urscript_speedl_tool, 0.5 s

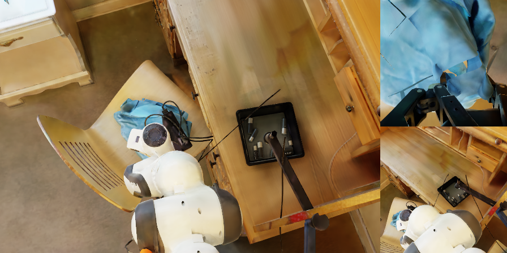R -117 1465 288, -6 100 6, 53 8 -84, 47. Camera 1265, 0 97 25, 100 0 0

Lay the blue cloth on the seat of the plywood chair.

speedl(in_tool([0.008, 0.029, 0.055, -0.06, 0.00, 0.00]), a=5)
rq_move(219)
